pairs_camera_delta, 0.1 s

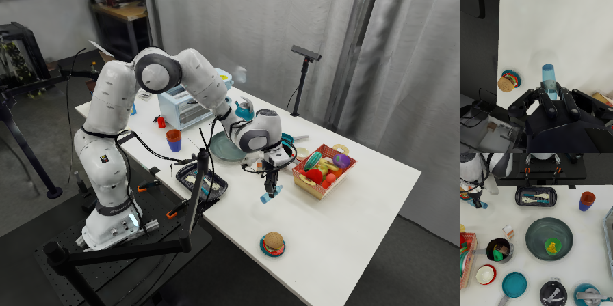R 175 164 1141, 10 89 45, 37 -45 81, 33. Camera 977, 0 -75 -66

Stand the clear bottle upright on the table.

position x=+26 y=+5 z=-14 rotation rx=-5.0 ry=+18.1 rz=-7.8 grip=-33
